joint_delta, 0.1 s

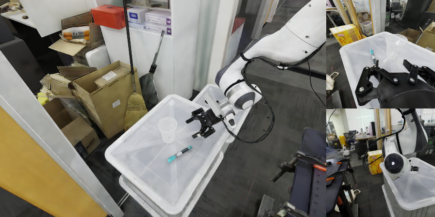R joints -44 61 23 -106 85 142 17, 615 -67 81, 58 64 -50, 74 -67 1, 89. Camera 389 405 729, 45 -56 -70, -81 -58 -5

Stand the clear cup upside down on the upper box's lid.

R510544505560501496513499
